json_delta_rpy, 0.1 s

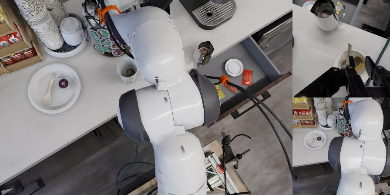R 577 -286 200, -43 -22 -88, -40 91 -3, 25. Camera 163 25 1086, 23 -13 -96, -49 -87 0

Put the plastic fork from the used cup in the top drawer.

{"arm": {"position": {"x": -0.7, "y": -2.6, "z": -1.9}, "rotation": {"roll": -0.2, "pitch": 0.1, "yaw": -0.5}}}
